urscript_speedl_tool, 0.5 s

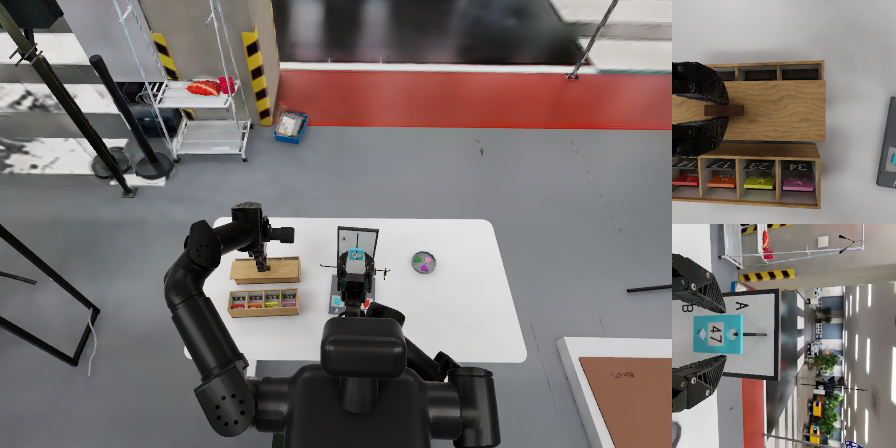R 67 1030 596, 8 17 98, 100 -1 -8, 51. L -260 1206 642, -1 100 -7, 4 -7 -100, 14. Camera 1324, 0 82 57, 100 0 0

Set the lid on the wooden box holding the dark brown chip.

speedl(in_tool([-0.023, 0.011, -0.057, 0.00, 0.01, 0.00]), a=5) # right
rq_move(202) # right
speedl(in_tool([-0.001, -0.040, 0.018, 0.00, 0.00, 0.00]), a=5) # left
rq_move(255) # left
